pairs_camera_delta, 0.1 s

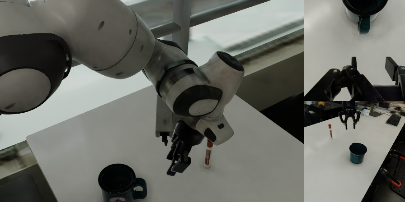R 51 169 963, -34 73 59, 3 -62 79, 50. Camera 891, 0 -77 -63

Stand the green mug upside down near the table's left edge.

position x=-27 y=+22 z=+17 rotation rx=+1.3 ry=-7.4 rz=+7.3 grip=-1
